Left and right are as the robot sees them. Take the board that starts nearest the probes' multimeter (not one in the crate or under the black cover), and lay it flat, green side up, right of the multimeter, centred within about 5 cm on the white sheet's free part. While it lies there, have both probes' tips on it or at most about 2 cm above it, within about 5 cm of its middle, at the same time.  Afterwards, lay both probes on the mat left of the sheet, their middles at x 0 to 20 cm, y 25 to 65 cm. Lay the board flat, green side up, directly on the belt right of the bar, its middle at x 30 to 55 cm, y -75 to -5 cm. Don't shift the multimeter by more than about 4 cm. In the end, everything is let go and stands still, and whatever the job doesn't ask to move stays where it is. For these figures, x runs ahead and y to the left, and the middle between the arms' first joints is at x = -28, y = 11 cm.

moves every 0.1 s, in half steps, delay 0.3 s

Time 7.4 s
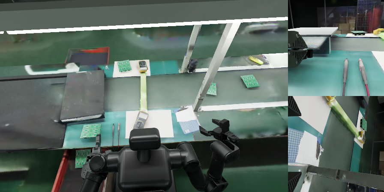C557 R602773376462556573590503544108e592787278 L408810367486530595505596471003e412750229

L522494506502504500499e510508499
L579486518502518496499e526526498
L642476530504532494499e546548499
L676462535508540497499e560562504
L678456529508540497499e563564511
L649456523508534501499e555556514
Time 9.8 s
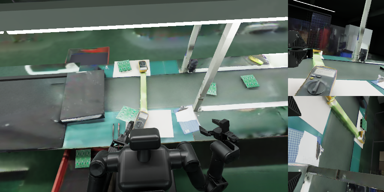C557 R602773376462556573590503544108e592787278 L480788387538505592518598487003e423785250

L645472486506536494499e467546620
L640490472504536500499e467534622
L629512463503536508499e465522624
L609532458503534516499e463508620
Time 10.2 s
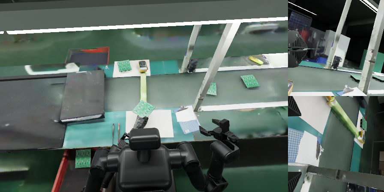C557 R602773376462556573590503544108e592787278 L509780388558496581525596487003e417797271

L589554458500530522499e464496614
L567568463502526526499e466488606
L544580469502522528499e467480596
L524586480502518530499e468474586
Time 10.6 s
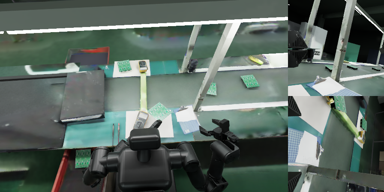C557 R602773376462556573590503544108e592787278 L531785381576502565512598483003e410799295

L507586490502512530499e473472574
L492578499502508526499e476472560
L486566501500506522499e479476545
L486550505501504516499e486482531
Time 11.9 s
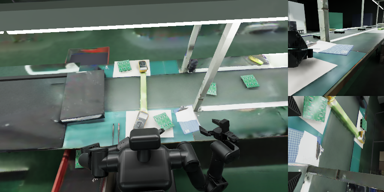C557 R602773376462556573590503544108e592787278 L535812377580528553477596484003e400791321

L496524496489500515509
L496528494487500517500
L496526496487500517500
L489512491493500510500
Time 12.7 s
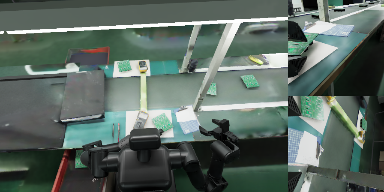C557 R602773376462556573590503544108e592787278 L531820375573549548459587473032e402791324

L483502485
L491490489
L496480494
L498474498
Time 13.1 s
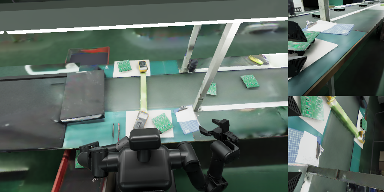C557 R602773376462556573590503544108e592787278 L527820372573549548459587473032e398789322

L498472502
L498472502
L500472500
L500482500
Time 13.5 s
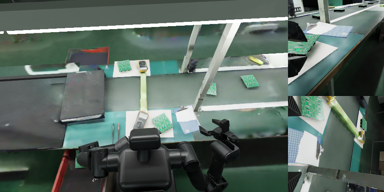C557 R602773376462556573590503544108e592787278 L526815371572550548458587472032e397789322

L500494500
hold
hold
hold
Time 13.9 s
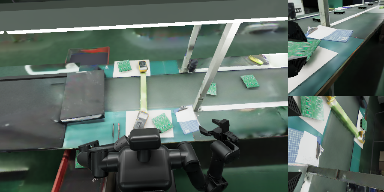C557 R602773376462556573590503544108e592787278 L527811371573550548459587473032e397788323

L496502502500502504500e498496506
L482504503499508510500e484480521
L461500507501516518500e465454536
L439494514504522528500e452432549
L422480520506526532500e446412550
L406466519505526536500e441398544
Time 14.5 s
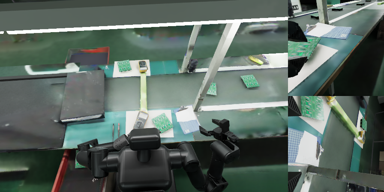C557 R602773376462556573590503544108e592787278 L523813371572556542451583474032e394783327

L394450518507524537500e442390530
L395436513508522533500e445392514
L401432507508518529500e452400499
L416436500508514525500e463416491
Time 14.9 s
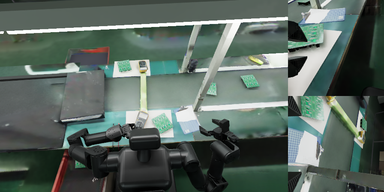C557 R602773376462556573590503544108e592787278 L504808372562573529428568486032e383765334

L436448497507510519500e473438488
L462464497505506510500e485464491
L484484501e494486496
L496496500
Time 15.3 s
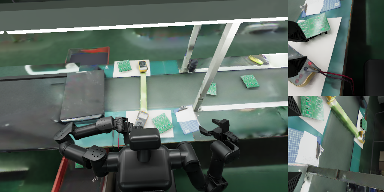C557 R602773376462556573590503544108e592787278 L487796371552582525416554497032e375749334

hold
hold
hold
L482516505497500508500e500498502
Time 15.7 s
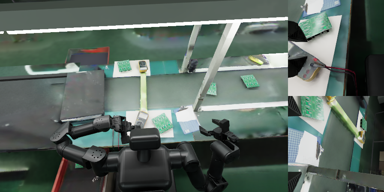C557 R602773376462556573590503544108e592787278 L485794372550582526415553498032e373745333

L436554522492500526500e500494502
L377594535487498545500e498488502
L331610540482498557500e498486502
L309602534480498559500e496484500
L324576525482496551500e496486500
L381544512490496533500e498490498
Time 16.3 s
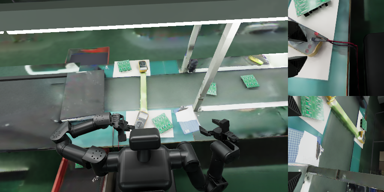C557 R602773376462556573590503544108e592787278 L462810377524595518403526496032e373744333

L450518504495498514500e498496498
L488506499
hold
hold
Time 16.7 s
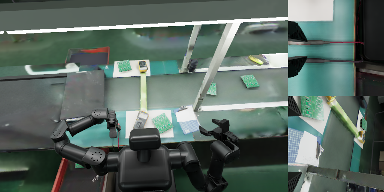C557 R602773376462556573590503544108e592787278 L437820380500599510400500493032e373742333

hold
L500508500500500500540
L500512500500500500540
L502514498498500500539
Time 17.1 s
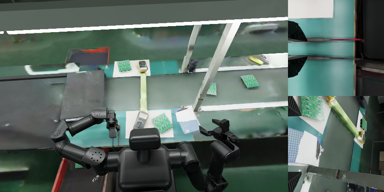C557 R602773376462556573590503544108e592787278 L437820380499599510400500493032e373742333

L502514498498500500521
L500514500500500500510
L500512500
L500512498
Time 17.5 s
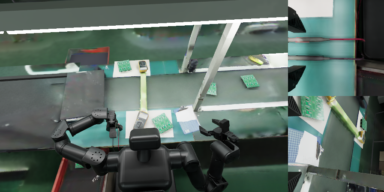C557 R602773376462556573590503544108e592787278 L437822380499599510400500493078e373742334

L500510498
L500510498
L502508500
L502508500
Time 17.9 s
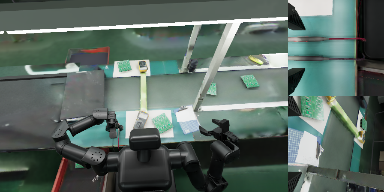C557 R602773376462556573590503544108e592787278 L437824381499599511400500493080e373743334

L502508500
L500508498
L500508498
L500508500
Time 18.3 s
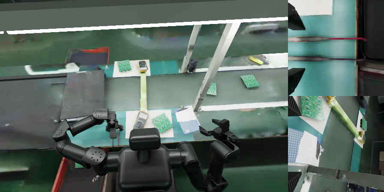C557 R602773376462556573590503544108e592787278 L437825381499599511400500493080e373743334

L500508500
L502508498
L502508498
L500508498
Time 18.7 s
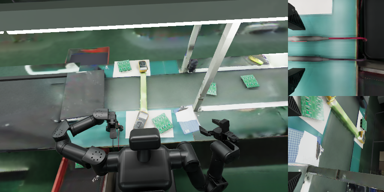C557 R602773376462556573590503544108e592787278 L437826381499599511400500493080e374744334

L500508500
L500506498
L500504498
hold
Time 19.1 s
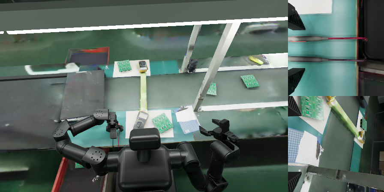C557 R602773376462556573590503544108e592787278 L437828381499599511400500493080e374744334

hold
L500502498500500500460
L500502498500500500460
L500500498500500500460
L500500500500500500460
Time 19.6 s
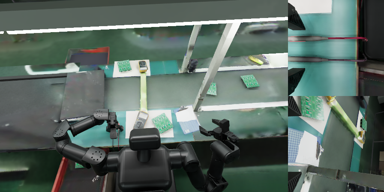C557 R602773376462556573590503544108e592787278 L437828381499599511400500493073e374744334

L500500500500500500460
L500500500500500500470
L500500500500500500479
L500500500500500500478
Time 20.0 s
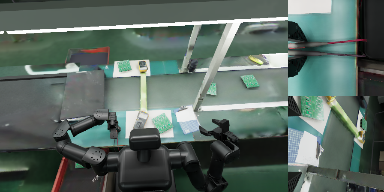C557 R602773376462556573590503544108e592787278 L437828381499599510400500493022e374744334

L500500500500500500478
hold
L500488500
L500476500
L500468504
L500466506
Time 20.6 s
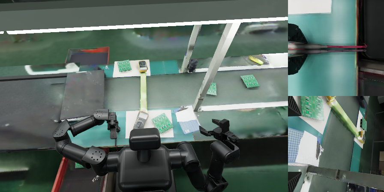C557 R602773376462556573590503544108e592787278 L437828380499600510400500493024e374744334

L500466506
L502466504
L502466504
L500472504
